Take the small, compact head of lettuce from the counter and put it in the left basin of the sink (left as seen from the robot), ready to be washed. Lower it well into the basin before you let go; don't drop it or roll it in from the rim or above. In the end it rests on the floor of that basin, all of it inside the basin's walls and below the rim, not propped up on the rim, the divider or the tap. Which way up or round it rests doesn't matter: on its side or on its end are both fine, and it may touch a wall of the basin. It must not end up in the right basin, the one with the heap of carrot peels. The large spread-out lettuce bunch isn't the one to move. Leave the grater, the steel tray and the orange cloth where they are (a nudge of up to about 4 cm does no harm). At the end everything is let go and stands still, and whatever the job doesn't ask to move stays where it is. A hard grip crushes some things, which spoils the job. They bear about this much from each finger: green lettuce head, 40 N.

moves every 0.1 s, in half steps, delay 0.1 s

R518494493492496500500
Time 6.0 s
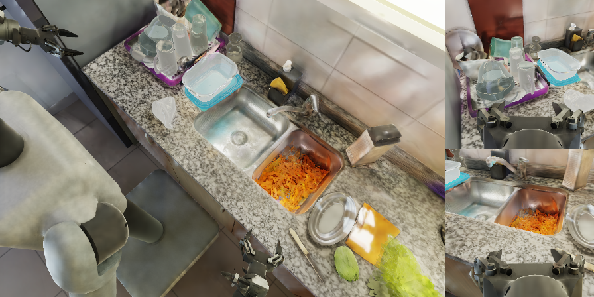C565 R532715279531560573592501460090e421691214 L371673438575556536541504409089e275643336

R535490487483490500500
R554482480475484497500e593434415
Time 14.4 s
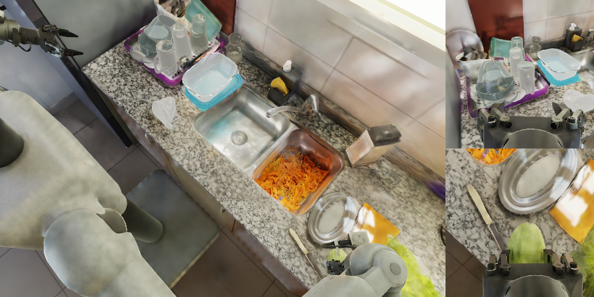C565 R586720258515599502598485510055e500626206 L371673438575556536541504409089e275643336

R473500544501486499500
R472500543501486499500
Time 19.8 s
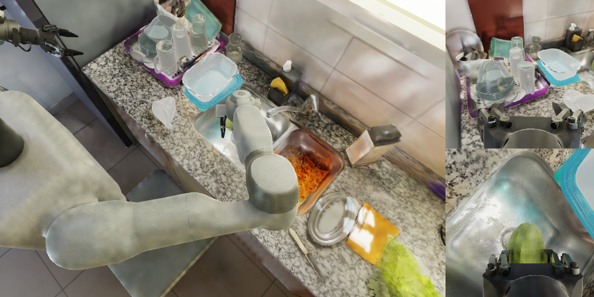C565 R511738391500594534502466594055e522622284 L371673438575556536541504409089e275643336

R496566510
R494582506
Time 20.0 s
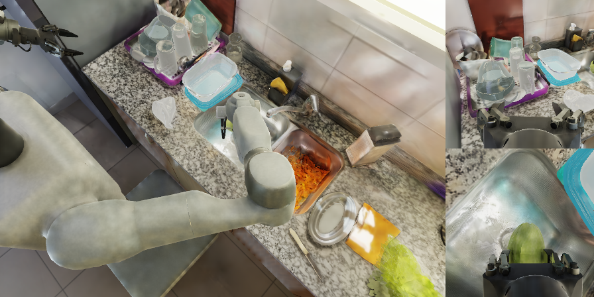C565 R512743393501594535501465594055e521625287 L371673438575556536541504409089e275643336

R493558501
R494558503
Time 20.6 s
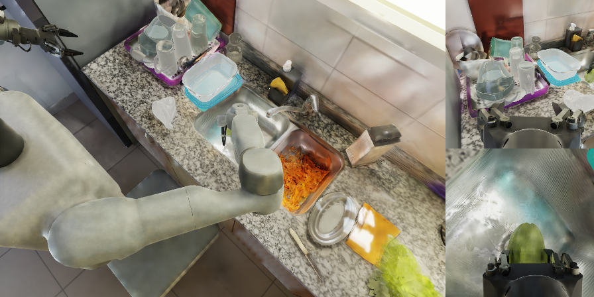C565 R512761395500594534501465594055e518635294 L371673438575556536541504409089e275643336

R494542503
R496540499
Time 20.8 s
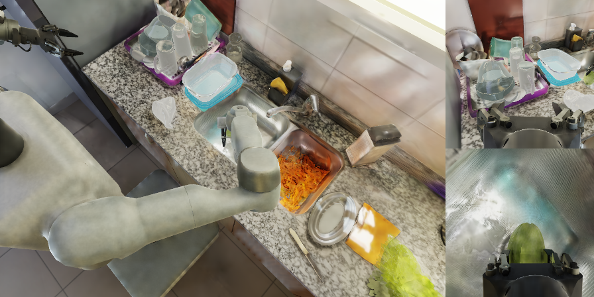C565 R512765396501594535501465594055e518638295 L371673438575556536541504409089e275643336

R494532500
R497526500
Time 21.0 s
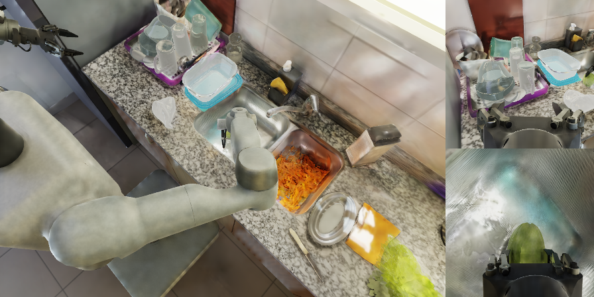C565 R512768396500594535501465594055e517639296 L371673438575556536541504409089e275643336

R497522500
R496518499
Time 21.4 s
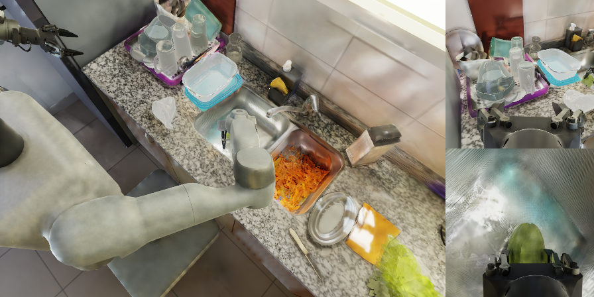C565 R512771396500594535501465594055e516641298 L371673438575556536541504409089e275643336

R497516497
R497516497
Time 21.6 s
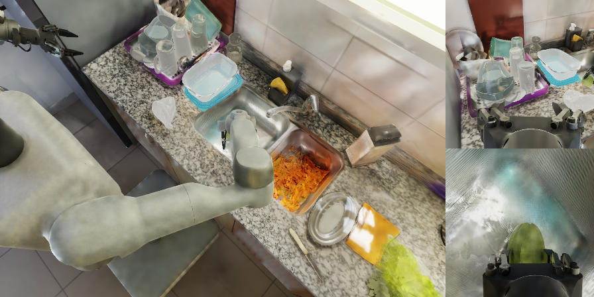C565 R512772396500594535501465594055e516642298 L371673438575556536541504409089e275643336

R496512499
R496508499
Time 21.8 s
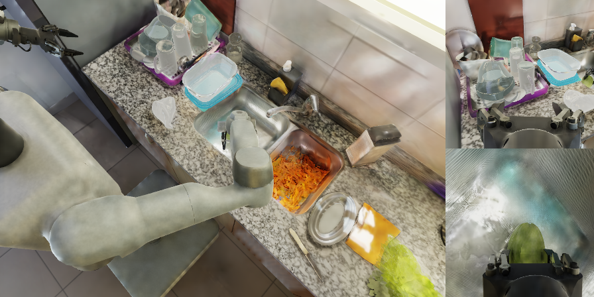C565 R512773396500594534501466594055e515643298 L371673438575556536541504409089e275643336

R496504499
R497504497
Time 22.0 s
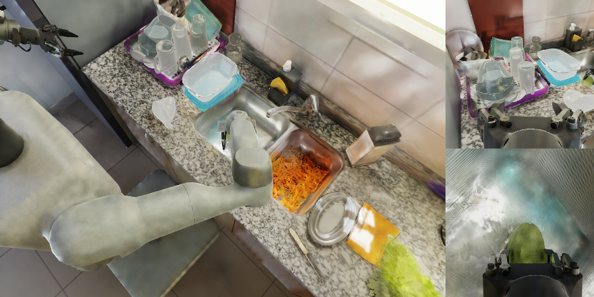C565 R512773396500594534501466594055e515643299 L371673438575556536541504409089e275643336

R497504497
R497504497
R497502497
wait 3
R500506500
R500510500
R500512500
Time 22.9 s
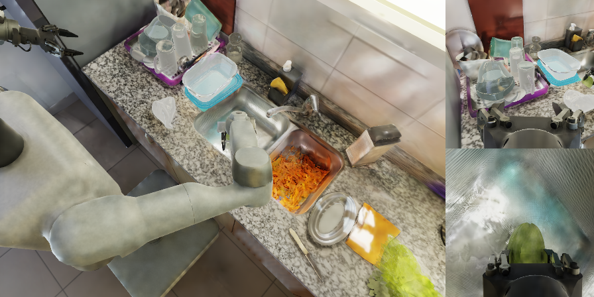C565 R512774396500594534501466594055e515643299 L371673438575556536541504409089e275643336

R500508500
R500508500
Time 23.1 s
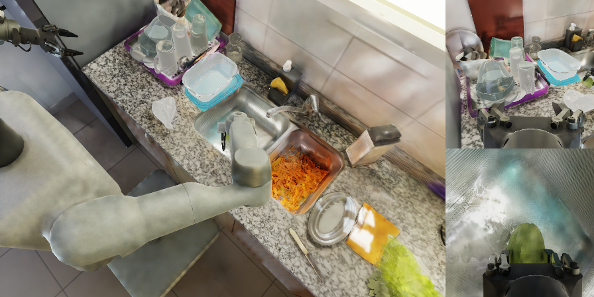C565 R511775396500594534501466594055e515644299 L371673438575556536541504409089e275643336

R500508500
R500510500
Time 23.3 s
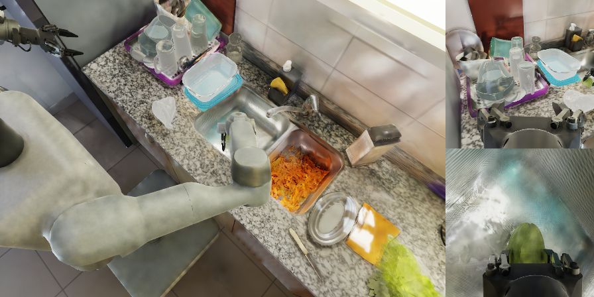C565 R511775396500594534501466594055e515644299 L371673438575556536541504409089e275643336

R500510500
R500500500
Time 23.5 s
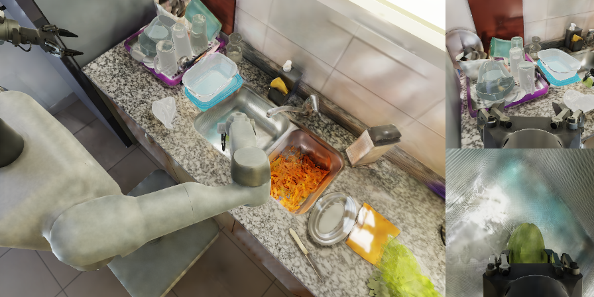C565 R511776396500594534501466594055e514645299 L371673438575556536541504409089e275643336

R500500500
hold
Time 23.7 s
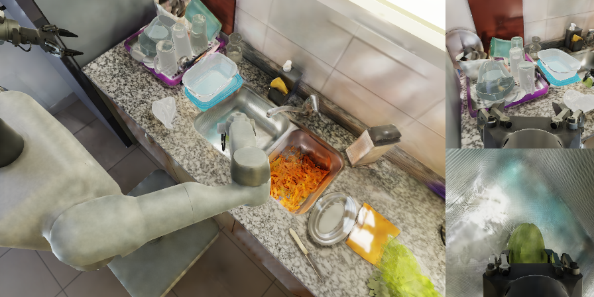C565 R511776396500594534501466594055e514645299 L371673438575556536541504409089e275643336

hold
R500500500500500500535
R500500500500500500535
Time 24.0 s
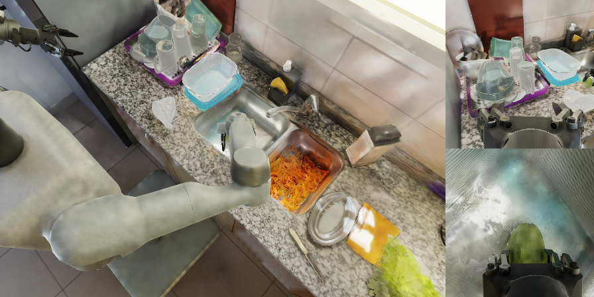C565 R511776397500594534501466594063e514645299 L371673438575556536541504409089e275643336

R501500499500500500526
R501500499500500500508
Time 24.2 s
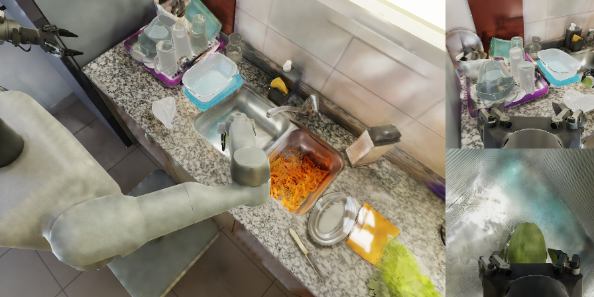C565 R511776397500594534501466594088e514645299 L371673438575556536541504409089e275643336

hold
hold
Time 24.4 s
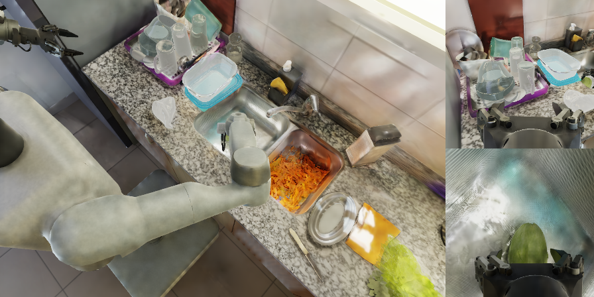C565 R511776397500594534501466594089e514645299 L371673438575556536541504409089e275643336

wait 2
R500472494
R499444487
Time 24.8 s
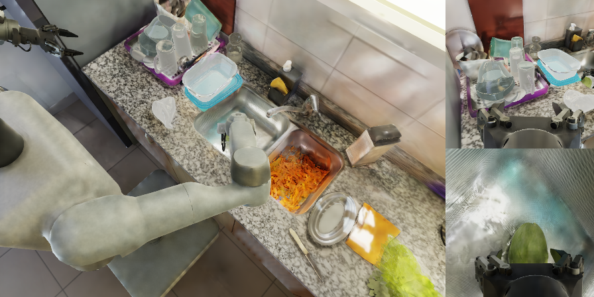C565 R511775396500594534501466594089e515643298 L371673438575556536541504409089e275643336

R504410484
R504390482
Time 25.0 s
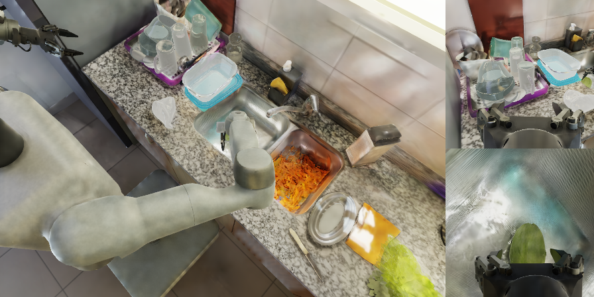C565 R511767393500594533501467594089e517638295 L371673438575556536541504409089e275643336

R504378482
R504376482
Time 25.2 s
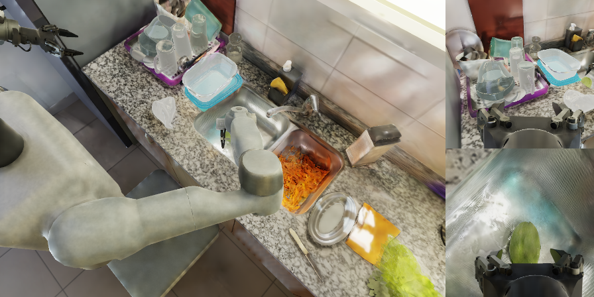C565 R511756391500594533501467594089e520631290 L371673438575556536541504409089e275643336

R503378480
R500380477
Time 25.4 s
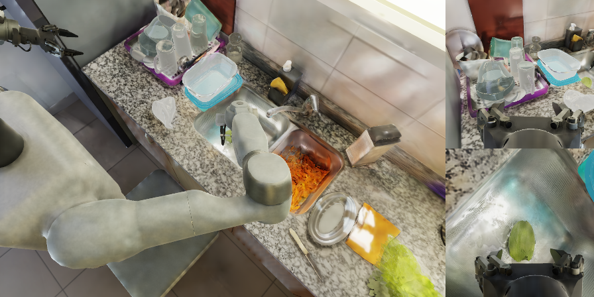C565 R511744389500594533501467594089e522625285 L371673438575556536541504409089e275643336

R496384473
R491386469
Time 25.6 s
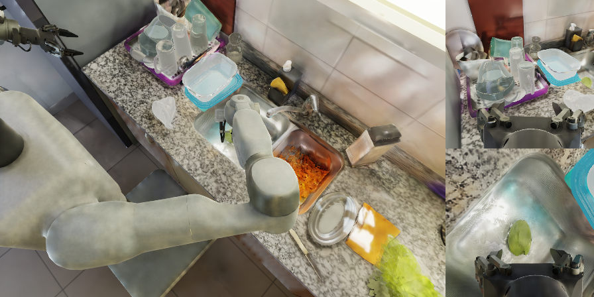C565 R510733385500594533501467594089e523619279 L371673438575556536541504409089e275643336

R494430483
R501472499
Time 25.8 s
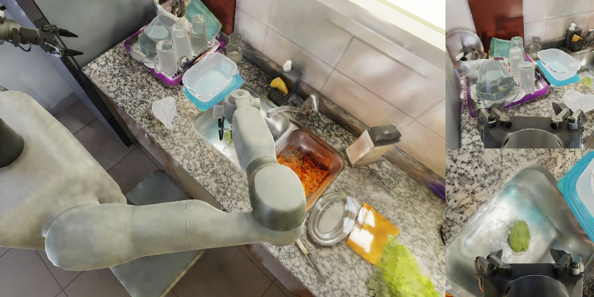C565 R509725384500594534501466594089e523616275 L371673438575556536541504409089e275643336

hold
hold
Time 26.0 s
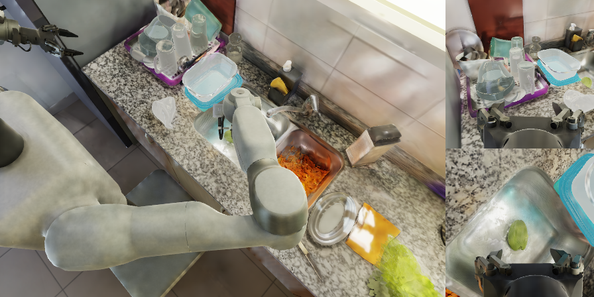C565 R509724383500594534501466594089e523615274 L371673438575556536541504409089e275643336

hold
hold
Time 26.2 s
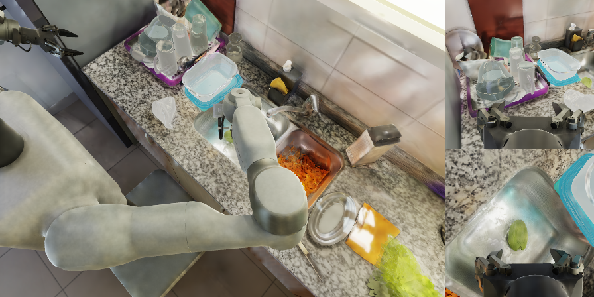C565 R509724383500594534501466594089e523615274 L371673438575556536541504409089e275643336

hold
hold
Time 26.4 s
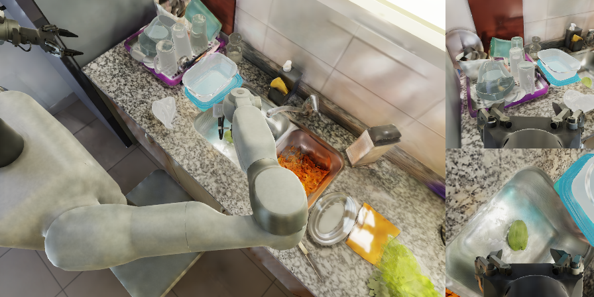C565 R509724383500594534501466594089e523615274 L371673438575556536541504409089e275643336

hold
hold
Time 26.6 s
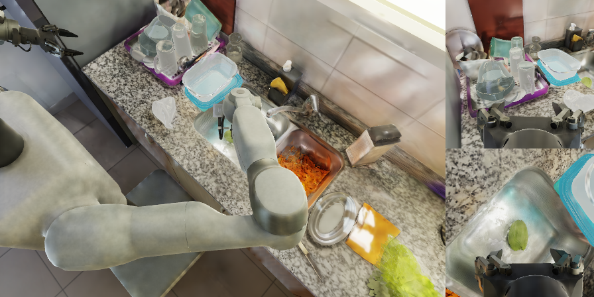C565 R509724383500594534501466594089e523615274 L371673438575556536541504409089e275643336

hold
hold
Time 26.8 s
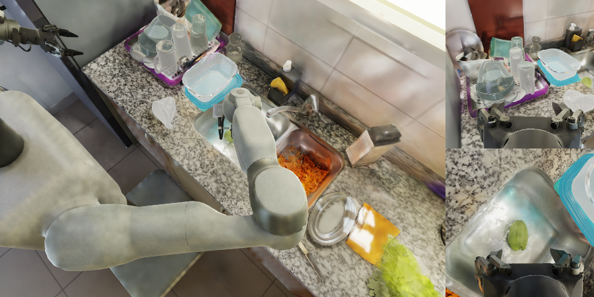C565 R509724383500594534501466594089e523615274 L371673438575556536541504409089e275643336

hold
hold
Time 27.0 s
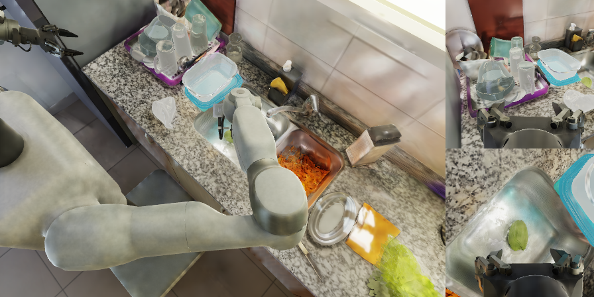C565 R509724383500594534501466594089e523615274 L371673438575556536541504409089e275643336

done
